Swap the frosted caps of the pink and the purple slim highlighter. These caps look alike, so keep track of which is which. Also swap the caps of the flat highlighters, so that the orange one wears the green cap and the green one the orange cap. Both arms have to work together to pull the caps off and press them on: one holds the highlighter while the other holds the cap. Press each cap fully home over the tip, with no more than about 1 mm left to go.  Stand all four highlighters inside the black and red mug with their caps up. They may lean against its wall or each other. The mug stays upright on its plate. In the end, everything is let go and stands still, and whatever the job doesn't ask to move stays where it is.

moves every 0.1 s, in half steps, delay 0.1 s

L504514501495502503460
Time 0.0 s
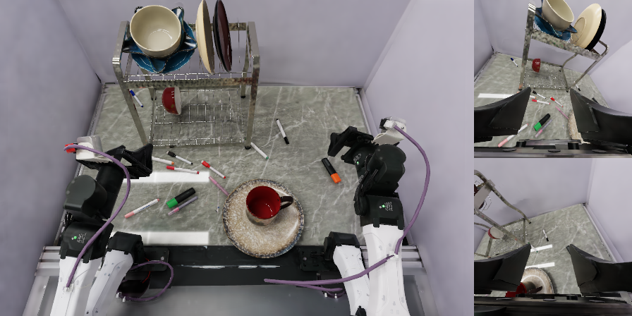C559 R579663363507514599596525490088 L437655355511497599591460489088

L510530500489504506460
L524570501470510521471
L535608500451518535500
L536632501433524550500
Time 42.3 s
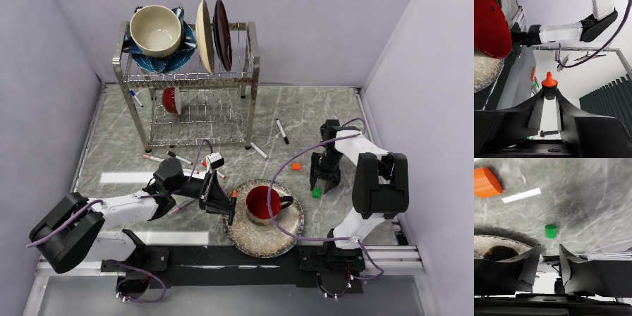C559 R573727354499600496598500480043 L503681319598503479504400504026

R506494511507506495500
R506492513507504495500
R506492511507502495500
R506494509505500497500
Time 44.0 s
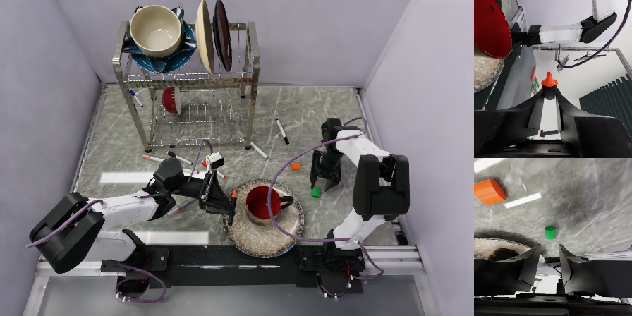C559 R574726356501600500597499478043 L503681319598503479504400504026

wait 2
R497518495500496500500
R498532491500494500500
R496534491500494500500
R497542483496494499500
R497540483496496501500
R499538484
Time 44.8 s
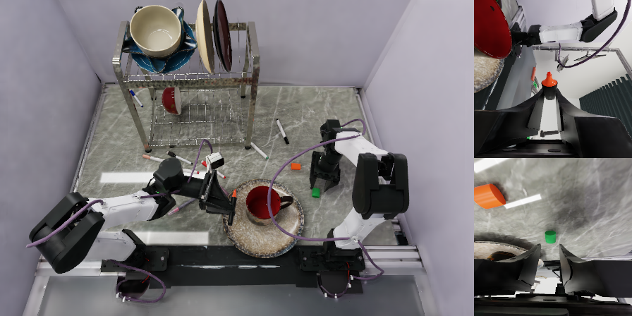C559 R574730356501600501598500479043 L503681319598503479504400504026

R497536483
R497534483
R495532483
R497530483
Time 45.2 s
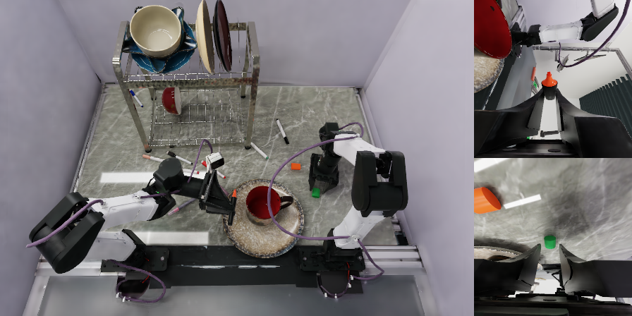C559 R574733356501600502598500480043 L503681319598503479504400504026

R497526483
R497522481
R496518479
R496516479494500501500
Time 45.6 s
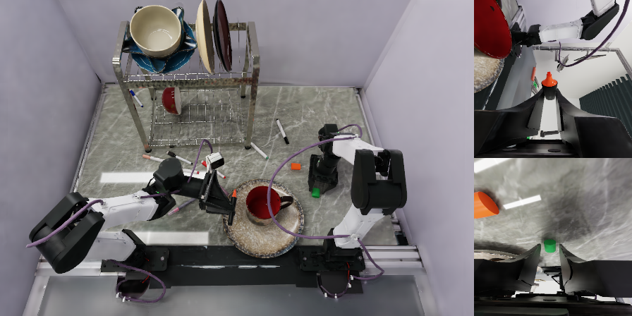C559 R574735357501600502598500480043 L503681319598503479504400504026

R496514477494500501500
R496514477494500501500
R496514477494500501500
R495510481
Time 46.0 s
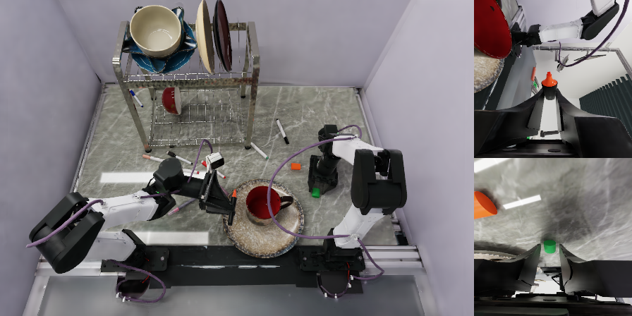C559 R574736356501600501598499480043 L503681319598503479504400504026

R498506489
R496502497
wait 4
R498502500
R498504500
R498504500500500500460
